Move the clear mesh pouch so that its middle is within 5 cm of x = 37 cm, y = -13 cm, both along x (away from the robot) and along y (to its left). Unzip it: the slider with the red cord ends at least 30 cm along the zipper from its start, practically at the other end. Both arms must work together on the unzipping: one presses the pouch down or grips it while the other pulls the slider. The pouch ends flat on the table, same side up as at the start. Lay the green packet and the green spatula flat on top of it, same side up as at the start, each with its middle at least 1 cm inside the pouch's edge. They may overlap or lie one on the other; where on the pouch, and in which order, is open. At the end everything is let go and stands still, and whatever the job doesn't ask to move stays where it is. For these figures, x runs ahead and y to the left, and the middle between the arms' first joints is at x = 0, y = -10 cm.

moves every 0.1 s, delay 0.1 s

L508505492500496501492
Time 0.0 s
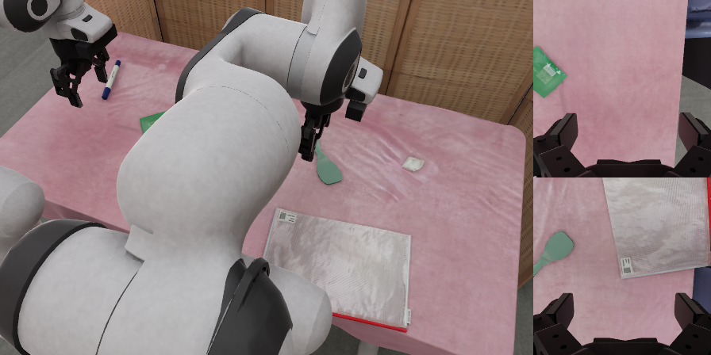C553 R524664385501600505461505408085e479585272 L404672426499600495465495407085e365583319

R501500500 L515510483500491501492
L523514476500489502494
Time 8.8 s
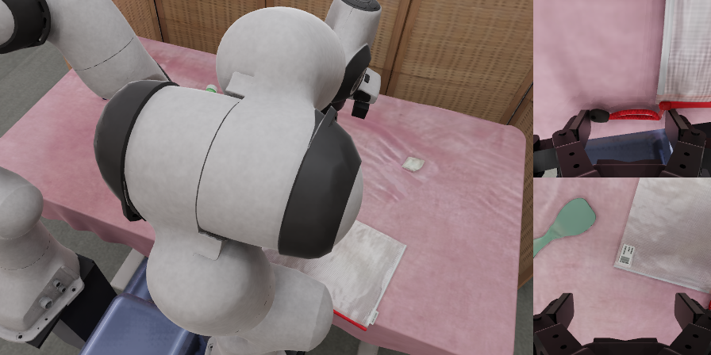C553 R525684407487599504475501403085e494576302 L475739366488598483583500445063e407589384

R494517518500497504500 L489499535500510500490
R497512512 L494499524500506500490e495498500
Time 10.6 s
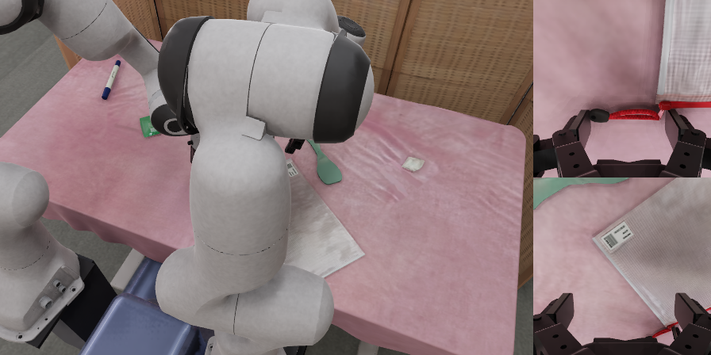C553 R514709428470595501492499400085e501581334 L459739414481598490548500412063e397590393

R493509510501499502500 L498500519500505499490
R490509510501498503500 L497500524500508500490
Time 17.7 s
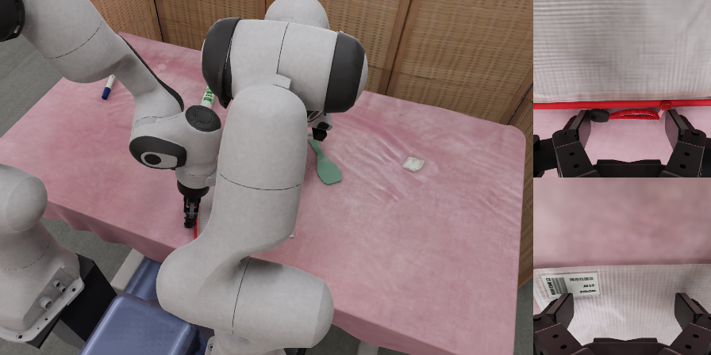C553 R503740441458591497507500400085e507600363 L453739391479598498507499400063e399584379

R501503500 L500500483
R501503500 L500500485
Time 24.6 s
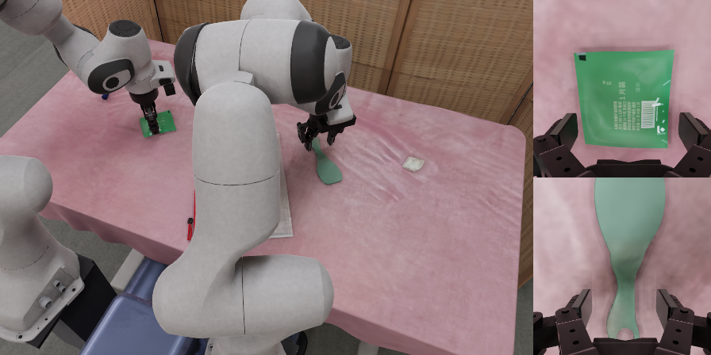C553 R537735447500600499406499466055e497600364 L418736469497599510534510406085e379590398

L498499499
hold
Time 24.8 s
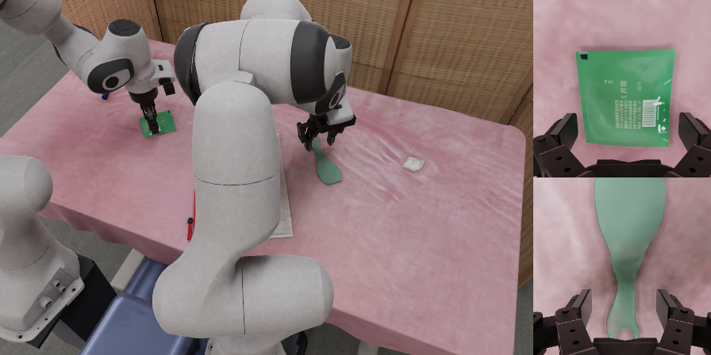C553 R537735447500600499406499466055e497600364 L418736469497599510534510406085e379590398

hold
hold
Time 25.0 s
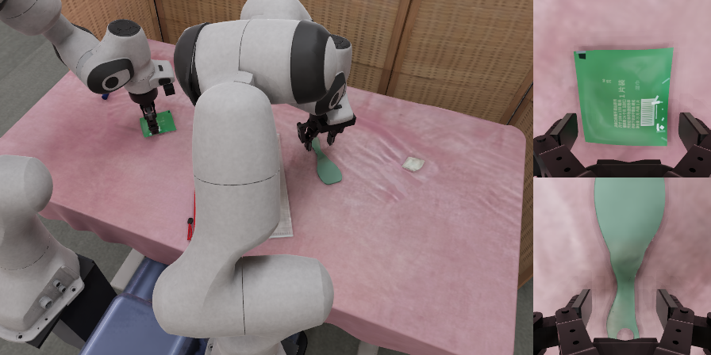C553 R537735447500600499406499466055e497600364 L418736469497599510533510406085e379590397

hold
hold
R500502500 L498506499
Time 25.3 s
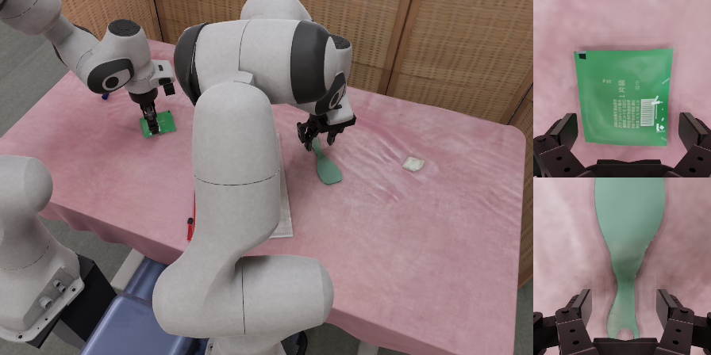C553 R537735447500600499406499466055e497600364 L418736469497599510534510406085e379590397

R500504500500501499500 L496512497499499500500
R500503500 L497511498
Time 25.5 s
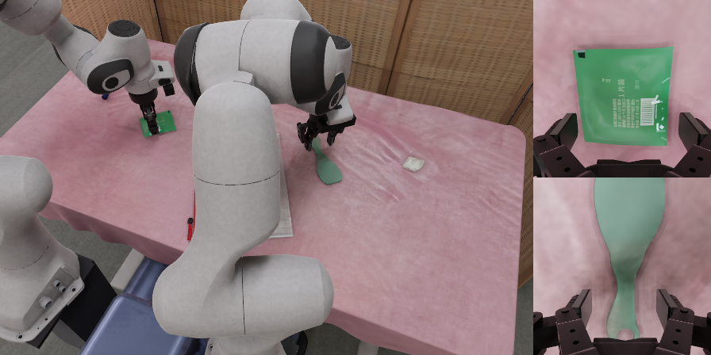C553 R537736446500600499406499467055e497600365 L417738468497600509534510406085e379591398

R500504500 L499508501
R501506500 L500506503
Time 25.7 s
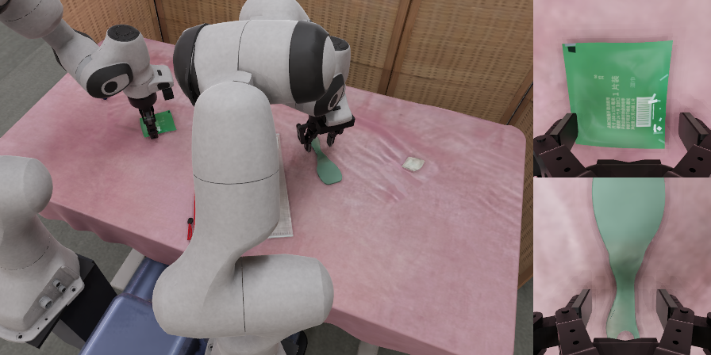C553 R537737447500600499406500467055e496601365 L417739467497600508534509407085e379592400

R501509500 L499506504
R501509500 L499504507
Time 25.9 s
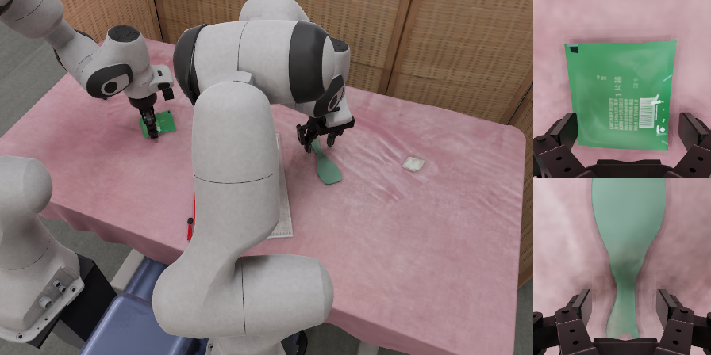C553 R537739446501600499406500467055e496602366 L417741468497600508534509407085e379592400

R500505501 L498500507
L498501505498500500500
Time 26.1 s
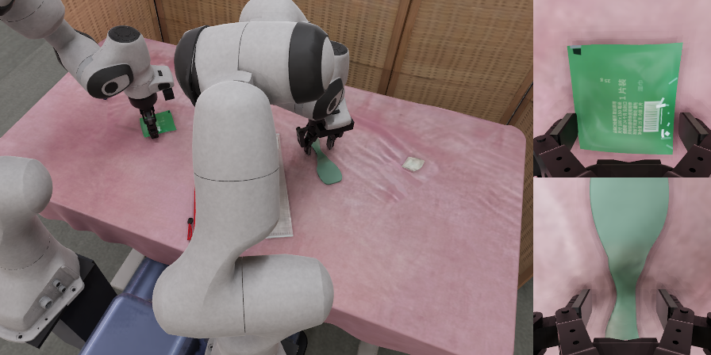C553 R537740446501600499406500467055e496602366 L416741470497600509535510407085e379593401

L499504503495500499500
L500503505494500498500
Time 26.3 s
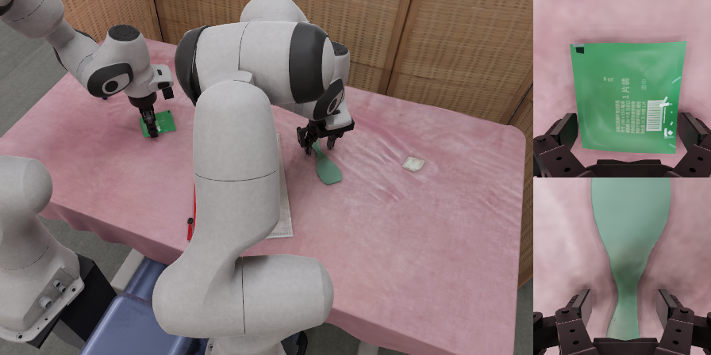C553 R537740446501600499406500467055e497602366 L416741470497600506535507406085e378594402

L500503504495501497500
L500503502496501498500
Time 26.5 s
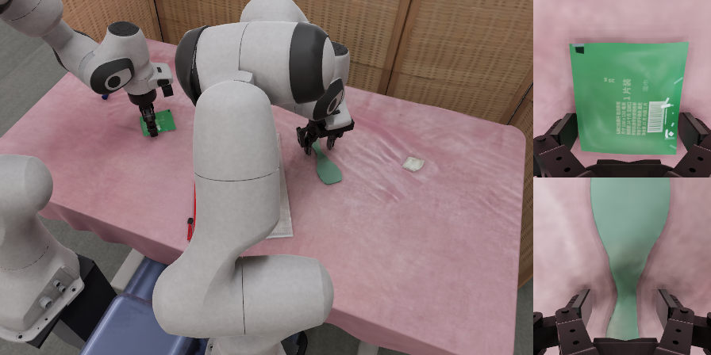C553 R537740446500600499406500467055e497603366 L416742471499600503534503406085e377595403

L500503501497500499500
L500502501
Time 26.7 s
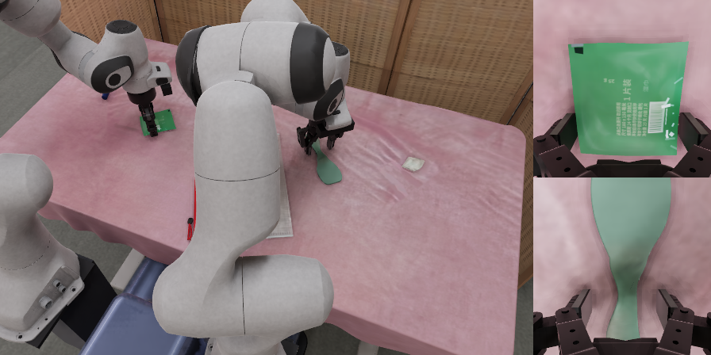C553 R537740446500600499406500467055e497603366 L416742471500600501534501406085e376595404

hold
hold
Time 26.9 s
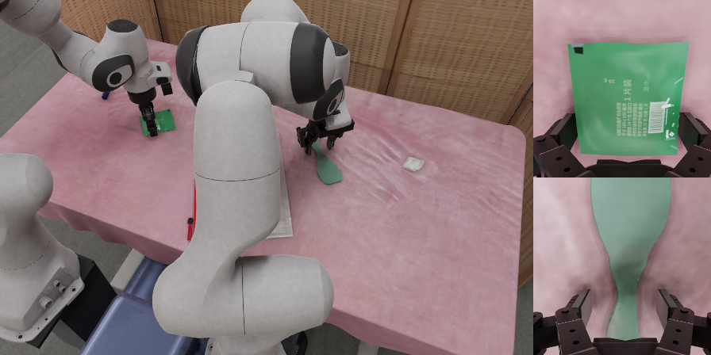C553 R537740446500600499406500467055e497603366 L416742471499600500534500406085e376595404

hold
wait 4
R500500500500500500460 L500501501500500500483
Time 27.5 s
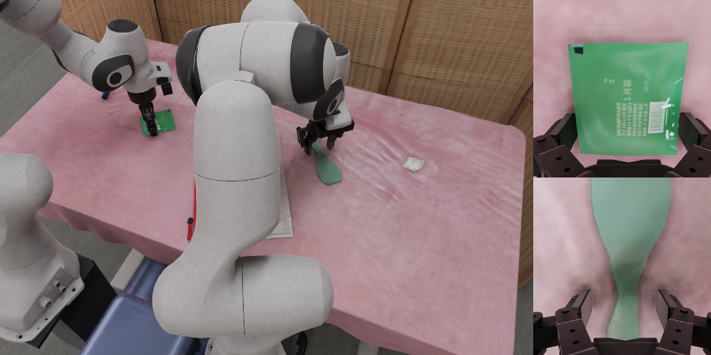C553 R537740446500600499406500467055e497602366 L416742471499600500534500406085e376595404

R500499500500500500460 L500501501500500500483
R500499500500500500460 L500500500500500499485
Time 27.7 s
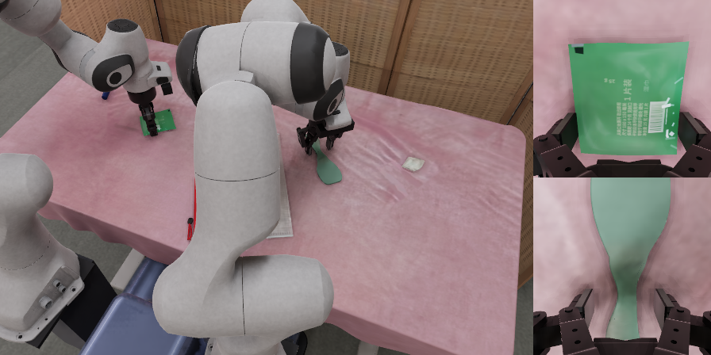C553 R537740446500600499406500467046e497602366 L416742471499600500534501406082e376595404

R501500500500500500469 L500500500500500499487
R501500500500500500478 L500499500500500499487
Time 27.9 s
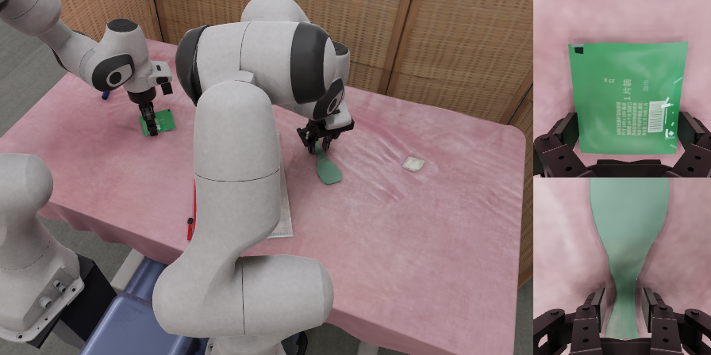C553 R537739447500600500406500467024e497602366 L416742471500600501534501406081e376595404

R501500499500500500486 L500498500499500500487
R500500500500500500486
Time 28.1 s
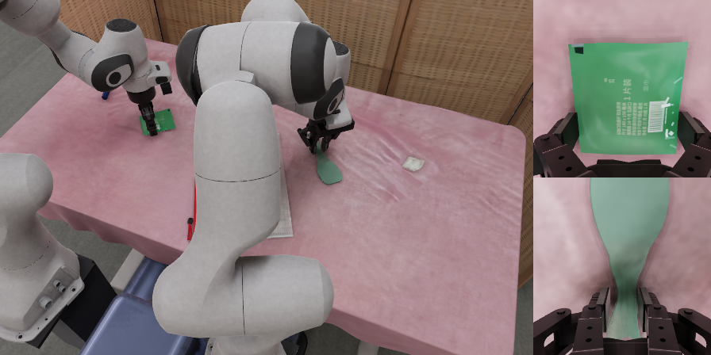C553 R537739447500600500406500467024e497602366 L416742471500600500534500406081e375595404

R500500500500500500486
hold
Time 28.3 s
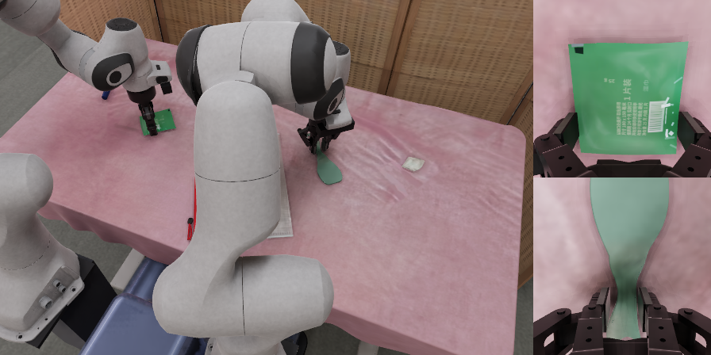C553 R537739447500600500406500467024e497602366 L416741471500600500534500406081e375595404

hold
hold
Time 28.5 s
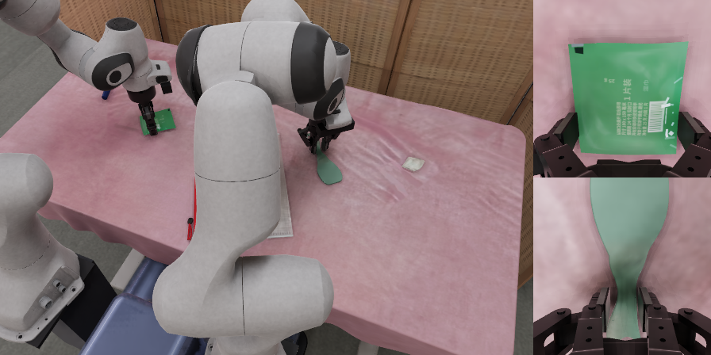C553 R537739447500600500406500467024e497602366 L416741471500600500534500406081e375595404

hold
hold
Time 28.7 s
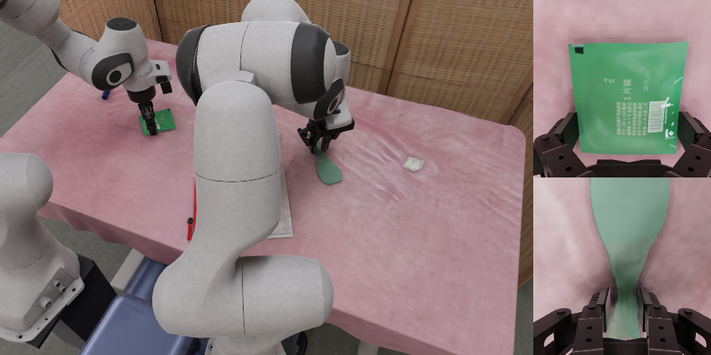C553 R537739447500600500406500467024e497602366 L416741471500600500534500406081e375595404

R500496500 L500496500
R500491500 L500491500
R497480497 L505479497
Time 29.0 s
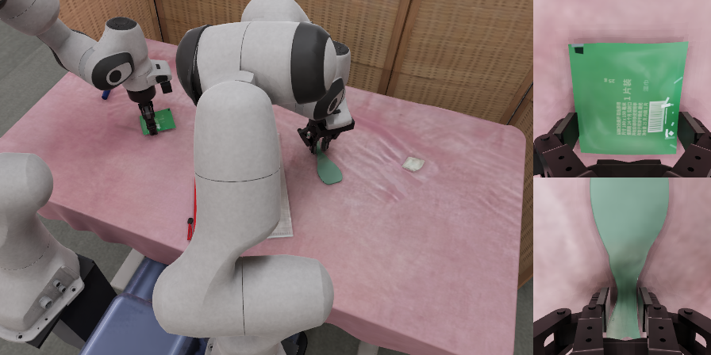C553 R537738447500600500406500467024e497601365 L416740471500600500534500406081e375594403

R495472493500501500490 L509471493
R487476485500503500490 L519477485500503500490
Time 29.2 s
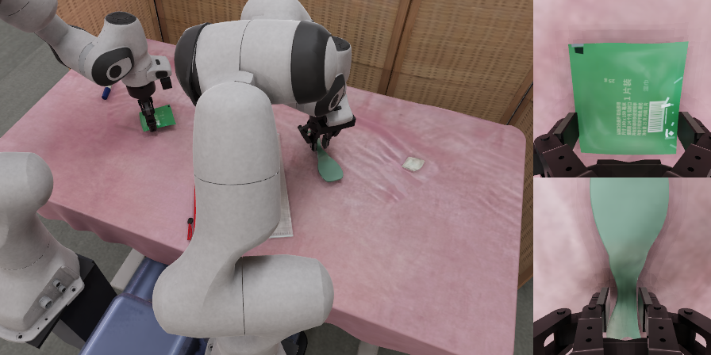C553 R537733446500600500406500467024e496598362 L418734470500600500534500406081e376591399

R482486478499505500490 L526487481500505500490
R481493477499504499490 L528496481500504500490
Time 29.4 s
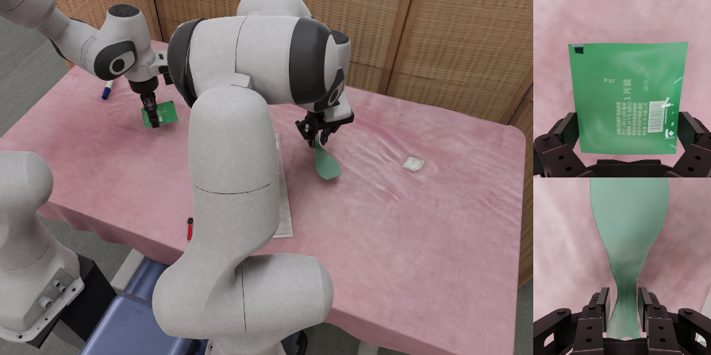C553 R534730443499600500405499470024e496595359 L421731468500600500531500405081e377589396

R483494480500504499490 L527496483500503500490
R483494478500505500490 L526496483501503500490
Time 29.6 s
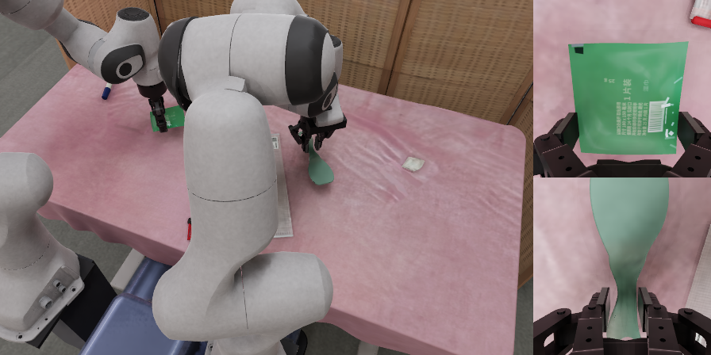C553 R530729438500600500404500472024e494592355 L428730464500600500528500404081e379588395

R483497477500504500490 L526499481500504500490
R481498478500504499490 L528500482500504500490
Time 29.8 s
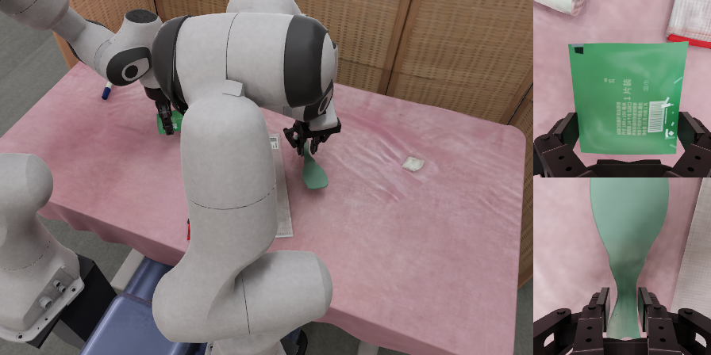C553 R527728434500600499403500476024e493590352 L433730460500600500525500403081e381588394

R480498478500505499490 L528500483500504500490
R482498478500504500490 L527500483501504500490
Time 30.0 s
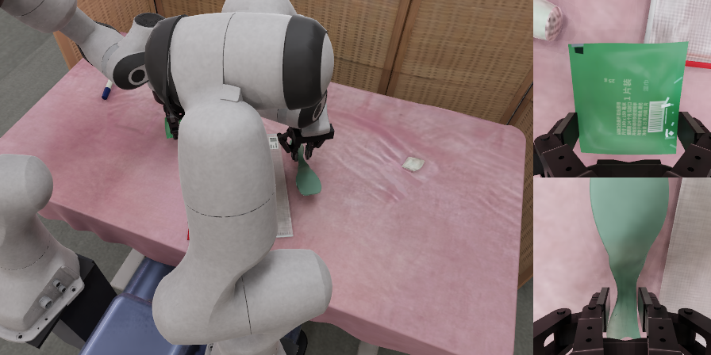C553 R523728429500600499402500479024e493588348 L439730456500600499522499402081e383588393

R482498478501504500490 L527500482501503500490
R483499478500505500490 L528500482500504500490
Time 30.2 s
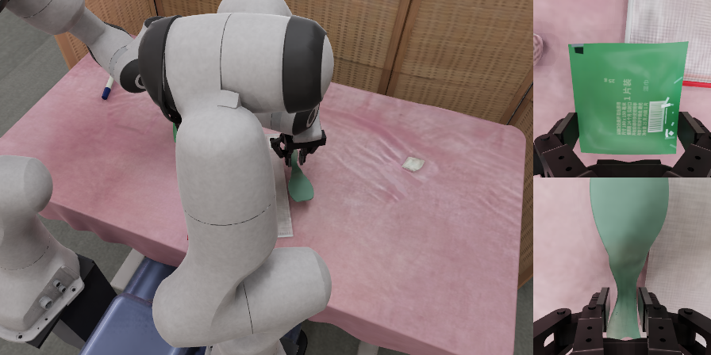C553 R519728425500600500402500482024e492586345 L445729452500600500519500402081e385588393

R481499478500504500490 L527500484500504500490
R482502479500504500490 L528503484500503501490e515503500
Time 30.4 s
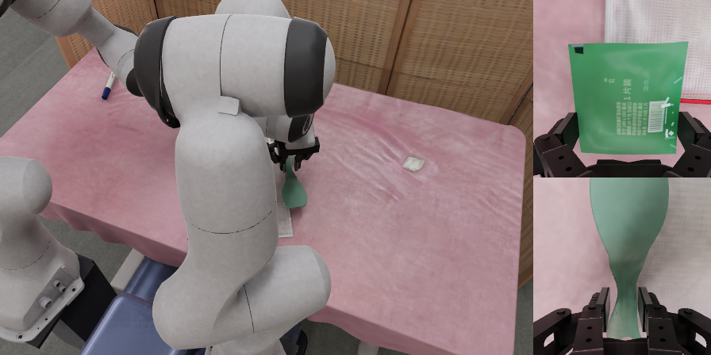C553 R515728420500600499401500485024e492584342 L451729448501600500516500401081e387588393

R484504480501504500490 L526505485501504501490e516504502
R484505481500504499490 L525506485500504500490
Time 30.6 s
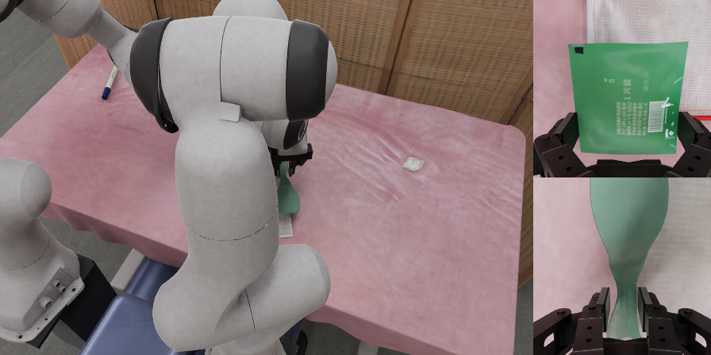C553 R511729416500600500401500488024e492583339 L457730445500600500513500401081e390588393

R489503488 L515504492
R494505494 L507509498
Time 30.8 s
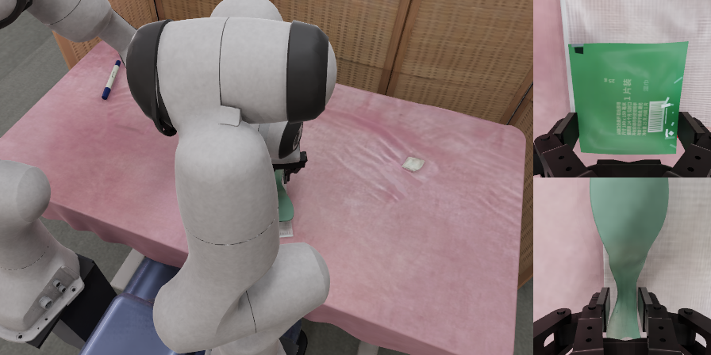C553 R508730412500600500400500491024e492582338 L462731442500600499510499401081e392589393

R498509497 L506513498
R497512496500501500490 L508514496
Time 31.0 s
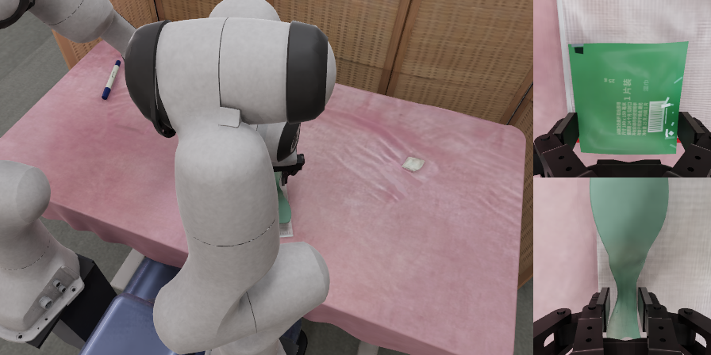C553 R507731411500600500400500491024e491582338 L463732441500600499510499401081e393590395

R496510498 L507511498501501500490
R497506499 L504507500
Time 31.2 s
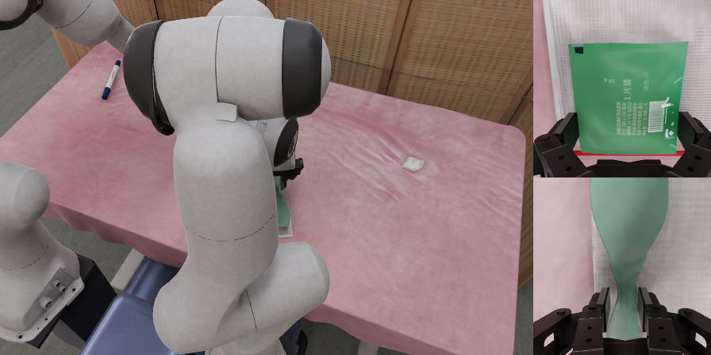C553 R507734410501600499400501492024e490583340 L464735440500600499509499400081e394592397

R498505499 L504507500
R498506498 L504508499
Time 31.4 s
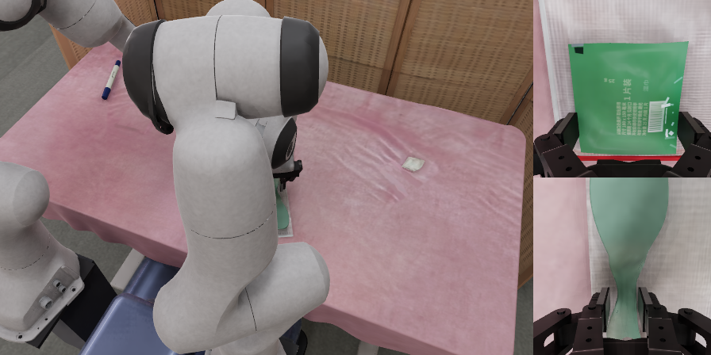C553 R506735409501600499400501492024e490584341 L465737440500600499509499400081e395593398

R498506498 L504507499
R498506499500501501490 L504507499
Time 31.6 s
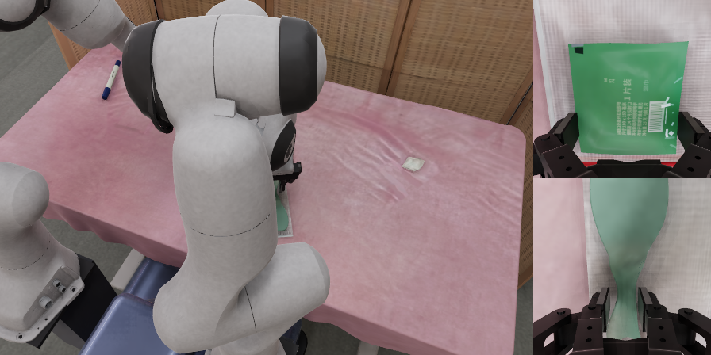C553 R506736409501600499400501492024e489584342 L466738439500600499509499400081e395593398

R498503500 L503505500
L501503501
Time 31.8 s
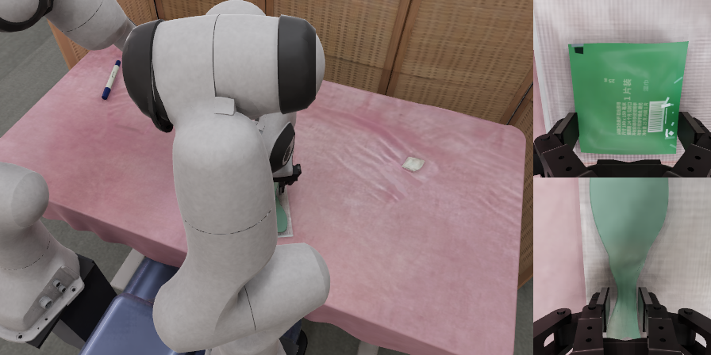C553 R506738408500600499400500493024e489584342 L466739439500600499509499400081e396594399

hold
hold
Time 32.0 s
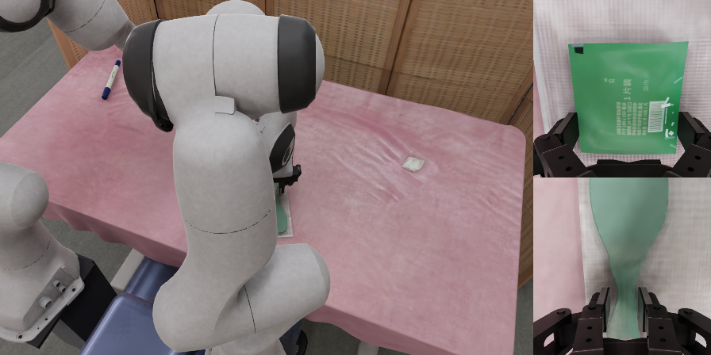C553 R506738409500600500400500492024e489585343 L466739439500600500509500400081e396594399

hold
hold
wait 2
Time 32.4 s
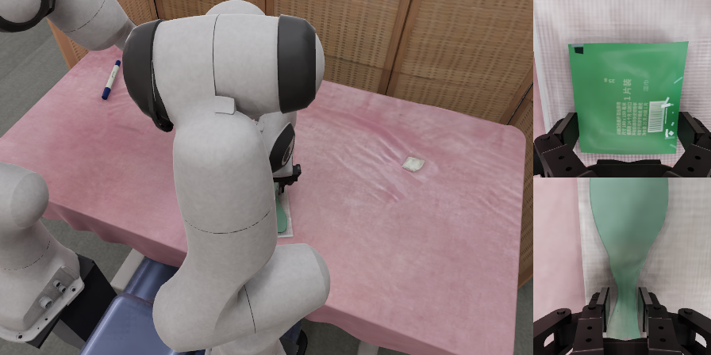C553 R506737409500600500400500492024e489585343 L466739439500600500509500400081e396594399

R500497500500500500531 L500497500500501500514
R500494500500500500531 L500494500
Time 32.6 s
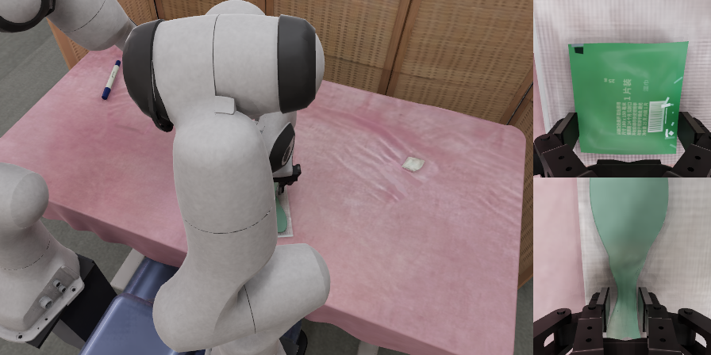C553 R505737409500600500400500493025e489584342 L466739439500600500509500400081e396594399

R502475499500500500530 L498475500
R505459497500500499520 L495458500
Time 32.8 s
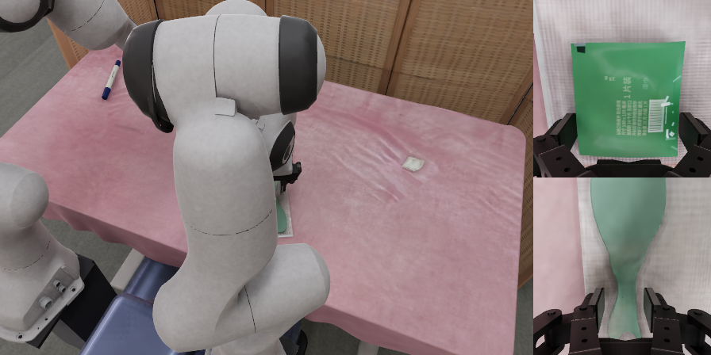C553 R506734409500600500400500493044e491582338 L467736440501600500509500400085e395592396

R508449494500500500511 L489448502
R512453492 L487452502
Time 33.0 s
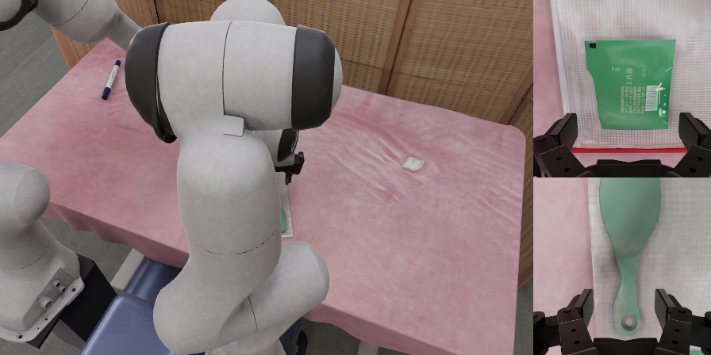C553 R507723409500600500400500493055e495579328 L465725441500600501509501400085e392587389

R516458492 L485457502
R517458492 L483457504
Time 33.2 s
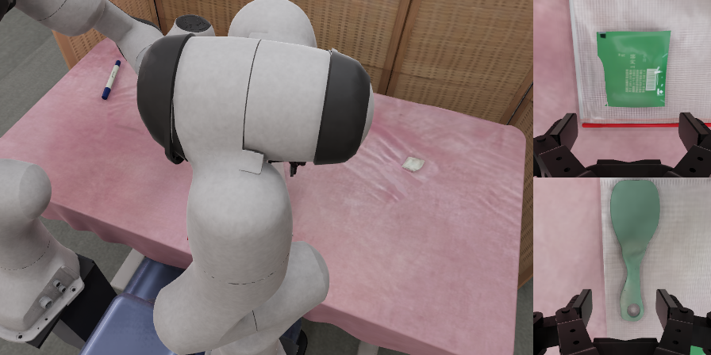C553 R510714407499600500400499493055e500577317 L462716442500600501509501400085e390583380

R510475494 L489474501
R503493497 L497493498
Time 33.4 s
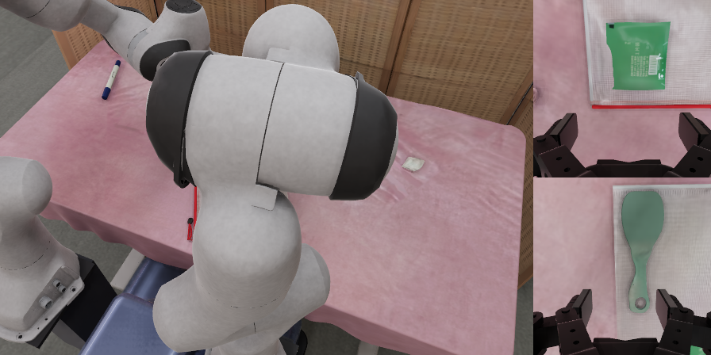C553 R513706406499600500400499493055e503577311 L459708443500600501509501400085e390580374

R498506500 L502506496
R499503502 L500503500
